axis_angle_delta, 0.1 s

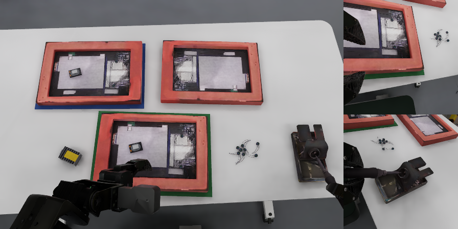R 281 -406 108, 47 39 -79, -29 -78 -56, 19. L 314 39 70, 29 -45 -84, -94 4 -34, 50. Camera 161 -5 859, 39 -2 -92, -1 -100 2

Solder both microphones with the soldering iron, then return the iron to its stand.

right position: 0.7 0.0 -0.3; rotation: 0.88 -0.25 -0.40 1.0; gripper: 0.0
left position: 0.0 0.0 0.0; gripper: 5.0
